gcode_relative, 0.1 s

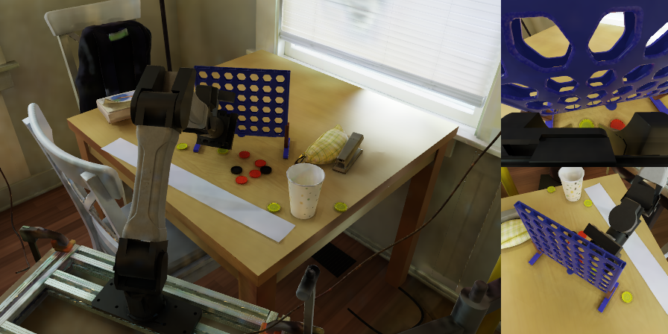R 564 109 23, 81 6 -59, 7 -100 -1, 52. Camera -405 -364 726, 75 30 -59, 37 -93 0

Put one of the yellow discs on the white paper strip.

G91 G1 X-0.2 Y-0.3 Z-1.7 A0.0 B0.0 C0.0 S53.0
